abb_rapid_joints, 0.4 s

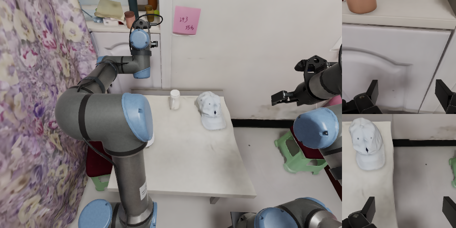R joints -72 -55 -112 -77 82 14, 374 -366 419, 47 -1 -88, 1 -100 2, 87. L joints -87 -112 -84 -17 93 -3, 816 228 390, 83 10 -55, 12 -99 0, 76. Camera -95 45 896, 64 3 -77, 5 -100 0
T_ROB_R: MoveAbsJ [-72.5,-54.6,-111.6,-77.3,81.7,13.8], vmax, fine, tool0;
T_ROB_R: g_MoveTo 87.4;
T_ROB_L: MoveAbsJ [-86.8,-111.9,-84.3,-16.9,93.5,-3.1], vmax, fine, tool0;
T_ROB_L: g_MoveTo 76.2;

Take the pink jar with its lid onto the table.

T_ROB_L: MoveAbsJ [-79.7,-115.4,-66.8,-32.1,83.7,3.4], vmax, fine, tool0;
T_ROB_L: g_MoveTo 76.6;
